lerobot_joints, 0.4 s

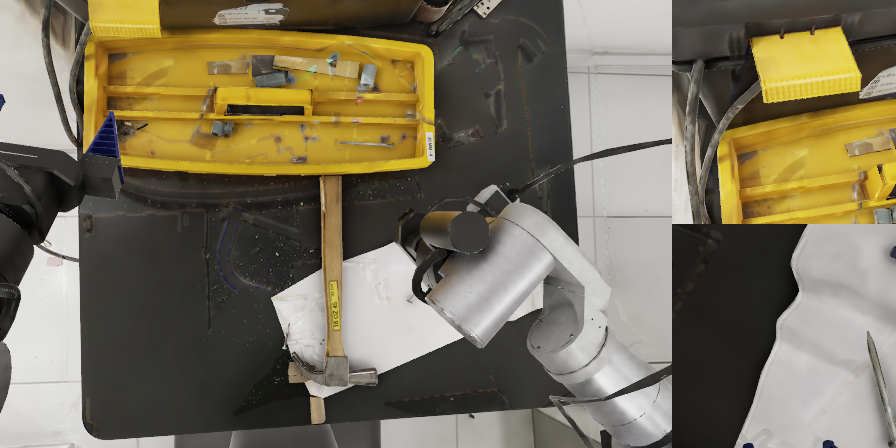R joints -27 -40 34 -112 -38 95 5, 310 -197 92, 13 -5 -99, -73 -68 -6, 29. L joints -9 8 7 -138 14 83 91, 444 214 286, 82 -13 -56, -14 -99 2, 103. Camera 302 4 847, 6 -11 -99, 0 -99 11
{"right_j1.pos": -26.8, "right_j2.pos": -40.0, "right_j3.pos": 33.9, "right_j4.pos": -111.9, "right_j5.pos": -38.2, "right_j6.pos": 95.1, "right_j7.pos": 5.0, "right_grip.pos": 28, "left_j1.pos": -9.1, "left_j2.pos": 7.9, "left_j3.pos": 6.9, "left_j4.pos": -137.6, "left_j5.pos": 14.2, "left_j6.pos": 83.3, "left_j7.pos": 91.2, "left_grip.pos": 100}

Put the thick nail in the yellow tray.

{"right_j1.pos": -23.1, "right_j2.pos": -49.0, "right_j3.pos": 41.3, "right_j4.pos": -123.3, "right_j5.pos": -38.4, "right_j6.pos": 93.5, "right_j7.pos": 1.1, "right_grip.pos": 29, "left_j1.pos": -9.1, "left_j2.pos": 7.9, "left_j3.pos": 6.9, "left_j4.pos": -137.6, "left_j5.pos": 14.2, "left_j6.pos": 83.3, "left_j7.pos": 91.2, "left_grip.pos": 100}
